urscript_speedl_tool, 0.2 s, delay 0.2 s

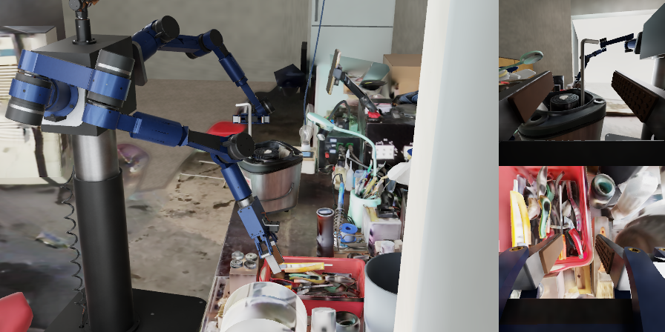R 73 830 1402, 44 88 -18, -19 -10 -98, 46. L 6 675 2155, -3 -26 -97, -100 0 3, 74. Camera 969, 0 37 93, 100 0 0

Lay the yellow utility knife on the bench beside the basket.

speedl(in_tool([0.043, -0.231, 0.074, 0.15, 0.25, 0.10]), a=5) # right
rq_move(95) # right
speedl(in_tool([0.000, 0.000, 0.000, 0.00, 0.00, 0.00]), a=5) # left
rq_move(0) # left
